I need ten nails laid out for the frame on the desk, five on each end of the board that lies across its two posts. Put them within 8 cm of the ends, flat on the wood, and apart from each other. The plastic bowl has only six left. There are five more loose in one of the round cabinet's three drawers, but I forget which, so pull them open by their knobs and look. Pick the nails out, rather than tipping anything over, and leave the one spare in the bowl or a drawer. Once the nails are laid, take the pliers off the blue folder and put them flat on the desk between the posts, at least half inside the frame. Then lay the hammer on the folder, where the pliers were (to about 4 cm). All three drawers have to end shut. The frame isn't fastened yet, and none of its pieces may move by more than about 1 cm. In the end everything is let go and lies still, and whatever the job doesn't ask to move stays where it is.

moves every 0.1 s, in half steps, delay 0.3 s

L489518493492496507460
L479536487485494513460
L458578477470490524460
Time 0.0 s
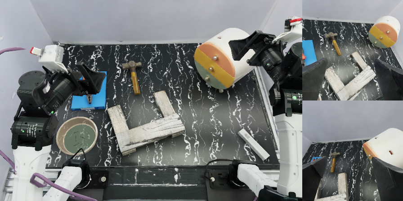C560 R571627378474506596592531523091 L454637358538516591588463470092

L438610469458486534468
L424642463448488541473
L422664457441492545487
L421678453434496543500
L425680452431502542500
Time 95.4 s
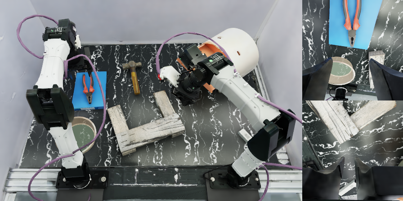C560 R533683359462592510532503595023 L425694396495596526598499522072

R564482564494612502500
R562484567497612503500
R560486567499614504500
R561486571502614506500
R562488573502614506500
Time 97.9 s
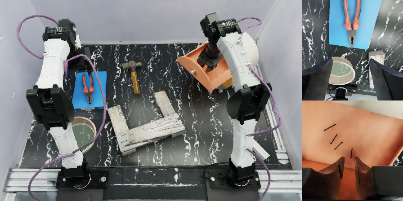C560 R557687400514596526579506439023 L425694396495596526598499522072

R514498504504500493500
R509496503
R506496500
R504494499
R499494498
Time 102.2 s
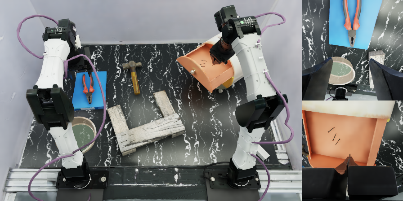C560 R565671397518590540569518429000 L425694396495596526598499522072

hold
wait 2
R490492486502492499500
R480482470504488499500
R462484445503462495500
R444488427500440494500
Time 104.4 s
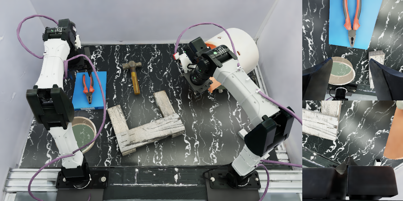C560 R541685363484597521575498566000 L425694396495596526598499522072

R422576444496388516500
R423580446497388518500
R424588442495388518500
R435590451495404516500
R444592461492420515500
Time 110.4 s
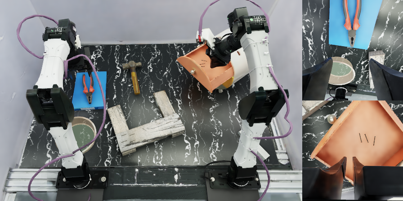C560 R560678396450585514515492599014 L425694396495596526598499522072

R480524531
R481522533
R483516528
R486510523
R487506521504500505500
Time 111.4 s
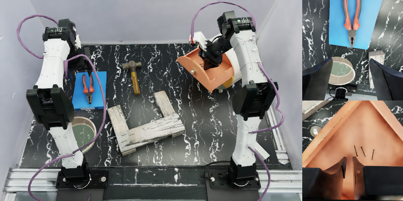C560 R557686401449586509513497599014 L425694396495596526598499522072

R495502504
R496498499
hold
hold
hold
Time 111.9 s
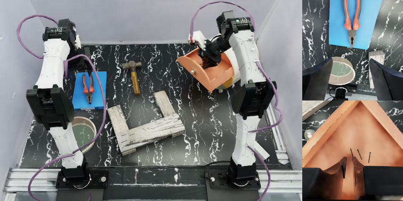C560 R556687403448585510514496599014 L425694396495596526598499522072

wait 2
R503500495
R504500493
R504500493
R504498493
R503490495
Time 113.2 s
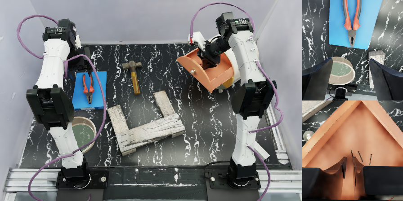C560 R555689402448585509513498599014 L425694396495596526598499522072

R503496497
hold
hold
hold
R499510502
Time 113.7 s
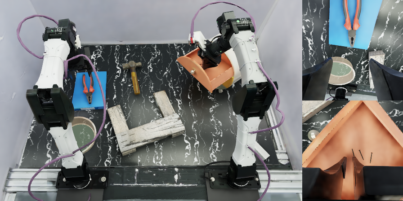C560 R555687402448585510513496599014 L425694396495596526598499522072

R498520507
R497526509
R498524515
R498516515
R498516515
R498516515
R498516515
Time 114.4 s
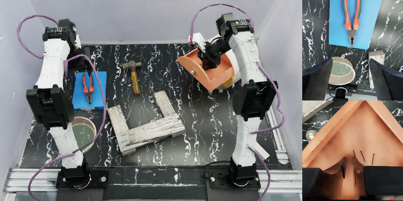C560 R555689401447585509513498599014 L425694396495596526598499522072

R498516513
R499516511
R499514511498500499494
R499514511498500499494
R500514508498500499486
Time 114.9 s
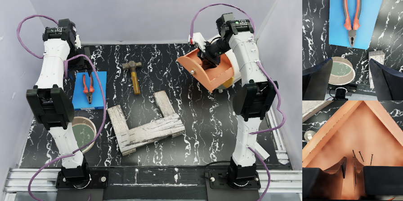C560 R555689402447584510513497599015 L425694396495596526598499522072

R500514506498500499491
R501512504
R501512504
R501512504
R501512502
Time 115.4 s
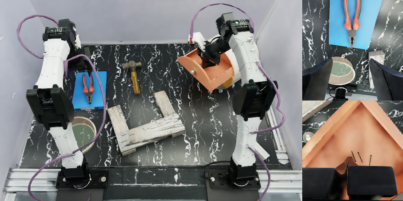C560 R555689403447584511514496599000 L425694396495596526598499522072

R507498489
R514484479
R522460462
R528436448499500498500
R525404438509502501500
R522372435520504504500
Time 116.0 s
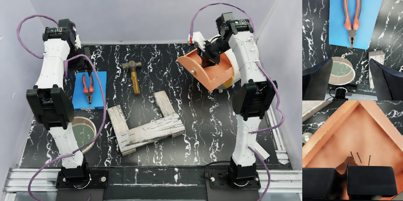C560 R555689403447584511513496599000 L425694396495596526598499522072

R513354433530504508500
R509354433531504507500
R505388442523504508500
R504424453512504507500
R504458465504504505500
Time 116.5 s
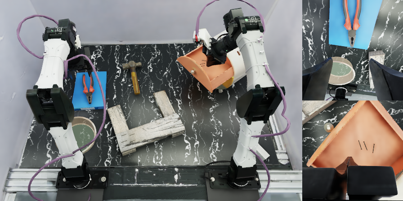C560 R558674396447583518514487598000 L425694396495596526598499522072

R502470472500504506500
R503472474502504506500
R503470474502504506500
R503472474502502506500
R503468476504502505500
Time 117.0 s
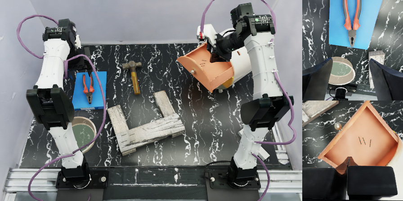C560 R558668393446581523515483597000 L425694396495596526598499522072

R501470477
R500476479
R498488488
R499502496
R501510502
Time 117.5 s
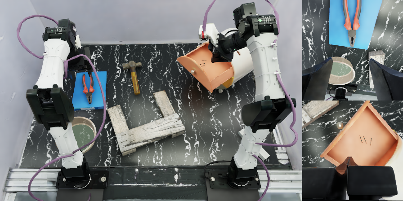C560 R558665391445580525517482597000 L425694396495596526598499522072

R502512506
R500510506
R500510506
R500508506
R500508506
R500508506
R500508506
R501502504
hold
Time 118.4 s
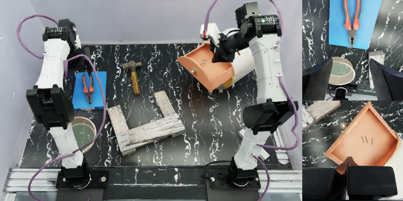C560 R558664389444579525517482597000 L425694396495596526598499522072

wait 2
R500516508498500499514
R501534516495498497512
R502570527491496497510
R503604537488494495500
R501600546486492494500
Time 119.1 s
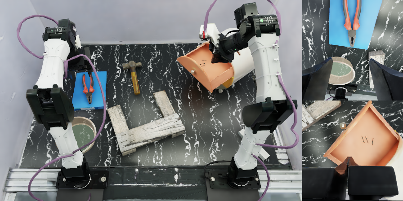C560 R558665390444580523517483597012 L425694396495596526598499522072

R501578558487490491500
R495548558494490494500
R492528542498492494500
R490518516498494494500
R490510509503496495500
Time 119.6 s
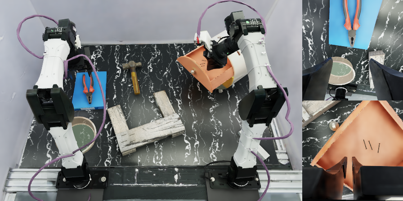C560 R558682397445583512514495599012 L425694396495596526598499522072

R487510512505496494500
R484514517505496494500
R488514514503498495500
R493512512503498495500
R497502509505500494500
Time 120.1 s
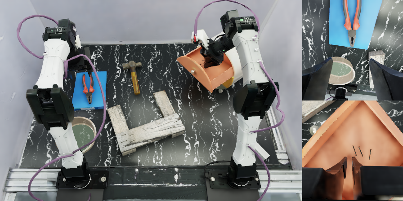C560 R556686402446583510513496599012 L425694396495596526598499522072

R498496507507500496500
R498496507505500496500
R497496505505498496500
R498496501
R498496501
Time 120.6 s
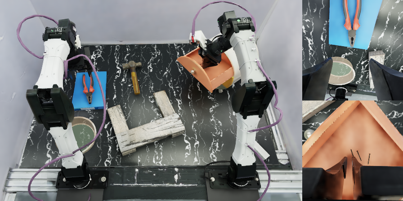C560 R556688403446583510512496599012 L425694396495596526598499522072

R498496501
R501494502
R502494501
R500494500
R500496500
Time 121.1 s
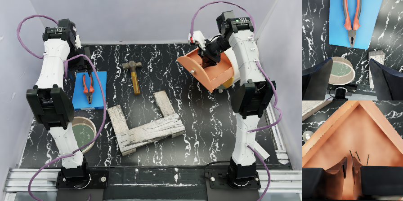C560 R555688404447584510512495599012 L425694396495596526598499522072

R500496500
hold
hold
hold
hold
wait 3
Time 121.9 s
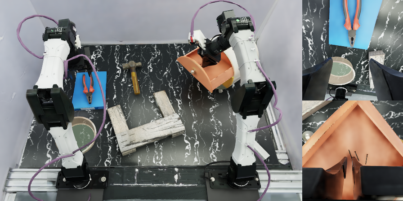C560 R555687404447584511512494599012 L425694396495596526598499522072

hold
R502510499498500499500
R500518500496500499500
R501524502493500498500
R501530504491500499500
R501530504491500499500
R501528504493500498500
R501520502
R500516500
R501516502
R500516500
R500516500
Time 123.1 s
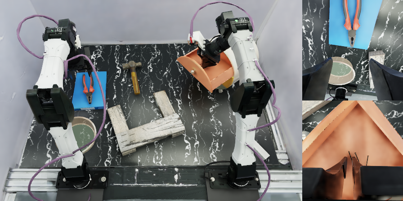C560 R555689404447585509511496599012 L425694396495596526598499522072

R500514500
R500514500
R500514500
R500514500
R500514500
R500512500
R500512500
R500510500
R500510500498500499488
R500510500498500499488
R501510504498500499494
R501510504
R501510504
R501510504
R506496494
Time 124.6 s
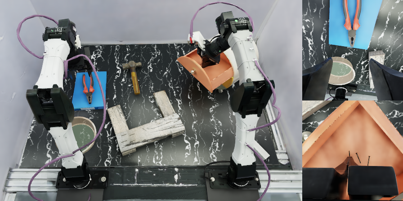C560 R555689404447585509511497599001 L425694396495596526598499522072

R511482482500500500500
R522460468502502499500
R529438451504502501500
R525402446516502504500
R522370449531504507500
R513352460543506512500
R505350467548506513500
R501378483541504512500
R500408492531504512500
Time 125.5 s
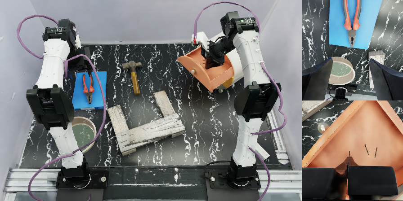C560 R558683398448584511512495599000 L425694396495596526598499522072

R499444498518504511500
R499460496512504511500
R498460494511504509500
R498456492512502511500
R498452492514502510500
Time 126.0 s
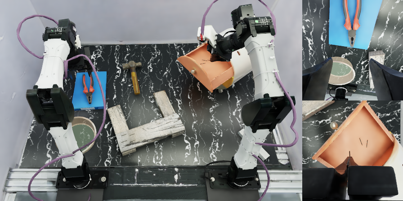C560 R559669395446580525513478597000 L425694396495596526598499522072

R497452490512502511500
R497456490511502509500
R496466493508500506500
R495484497
R497498503
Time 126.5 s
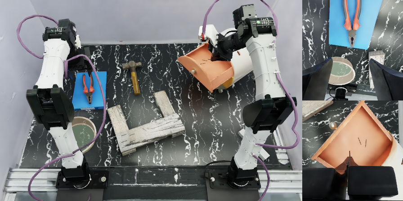C560 R559667395445579528515476596000 L425694396495596526598499522072

R499502504
R499502504
R500502506
R499502504
R501504504
R501510502
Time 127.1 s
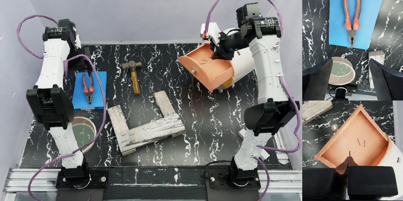C560 R559664394443576530515473595000 L425694396495596526598499522072

R501510502
R501510502
R501510502
R501508504
R501508502
R502506501
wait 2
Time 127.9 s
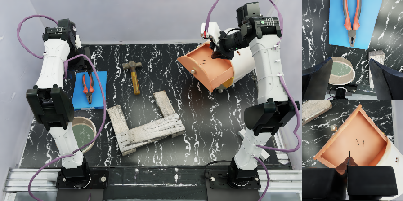C560 R559664395443576531515473595000 L425694396495596526598499522072

hold
R495490483
R490482467498498501500
R472490429495490497500
R455496393491482497500
R436528365486472496500
R431548362488464493500
R435580378487462491500
R437598396489460493500
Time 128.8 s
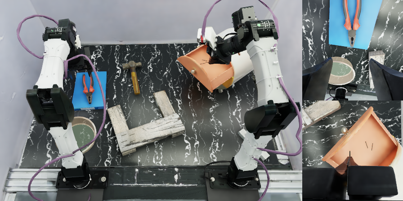C560 R554666387442578523510479597000 L425694396495596526598499522072

R440610412491462492500
R443612417494464494500
R446608425498464494500
R447608428501466496500
R455602443503470497500
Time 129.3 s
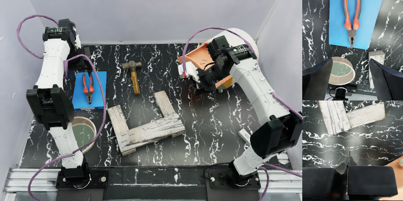C560 R540687360444583493483497598000 L425694396495596526598499522072

R460596452503474497500
R473580473506482500500
R481572487506488500500
R491568499506492500500
R494566502504494499500
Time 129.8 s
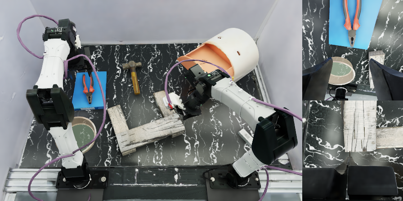C560 R533707347450584478466504594000 L425694396495596526598499522072

R498558501503494497500
R500550500503494497500
R500532500504496499500
R501522498
R503514495
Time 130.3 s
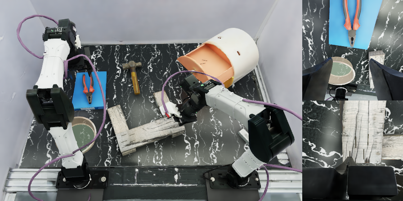C560 R531718346450584478462502593000 L425694396495596526598499522072

R506514492
R507514489498496494500
R507514488498496494500
R507512489496496495500
R505508490
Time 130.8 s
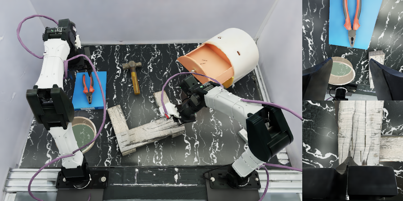C560 R530720347449584479462500593000 L425694396495596526598499522072

R505504494
R505502494
R505500494
R503500497
hold
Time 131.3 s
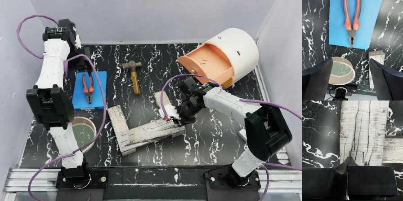C560 R531721346451584478460501592000 L425694396495596526598499522072

hold
hold
hold
hold
R499500502502502501514
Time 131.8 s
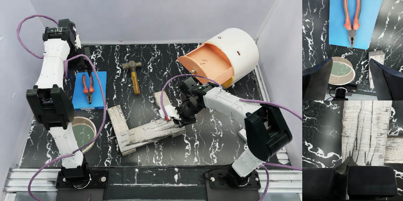C560 R531721346452584477460502592000 L425694396495596526598499522072

R499500502502502501511
R499500502501502502509
R497498503
R497496505
R497496505
R490480495
R481462485
